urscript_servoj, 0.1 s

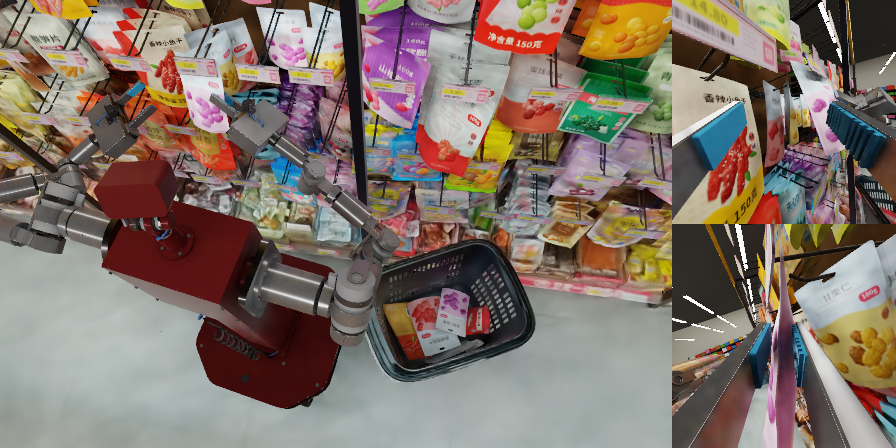R joints 146 -91 26 83 -24 4 -79, 377 108 1126, 27 91 33, 90 -12 -41, 18. L joints 75 10 -43 -124 -62 -41 3, 344 315 1100, 66 -66 37, -69 -72 -6, 74. Torso joints 28. Base. Head 19 26. Camera -217 -476 2044, 35 20 -92, 31 -95 -9
servoj([2.5419, -1.5894, 0.4607, 1.4564, -0.4188, 0.0649, -1.3714]) # right
rq_move(193) # right
servoj([1.3125, 0.1783, -0.7436, -2.1672, -1.0745, -0.7216, 0.0581]) # left
rq_move(1) # left
set_torso([0.028])
set_base([0.000, 0.000, 0.0000])
set_head([0.3298, 0.4544])

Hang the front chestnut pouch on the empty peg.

servoj([2.5421, -1.5894, 0.4636, 1.4502, -0.4177, 0.0735, -1.3710]) # right
rq_move(244) # right
rq_move(0) # left
set_base([0.000, 0.000, -0.0002])
set_head([0.3295, 0.4569])
